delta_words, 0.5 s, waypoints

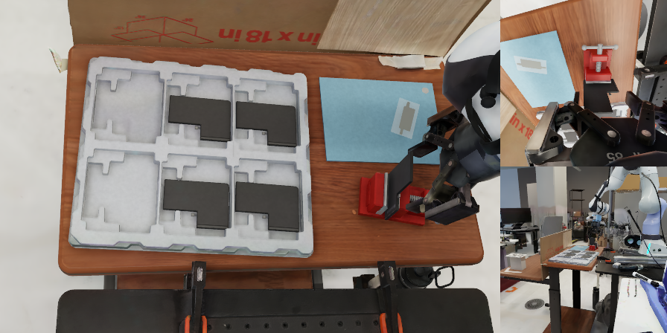R 350 761 329, -29 96 3, -14 -1 -99, 78. Camera 851, 15 91 40, 99 -16 0

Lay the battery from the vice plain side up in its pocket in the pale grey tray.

R left 2 down 12 away 8 tipaway 4 ccw 2 tipleft 27 close 1
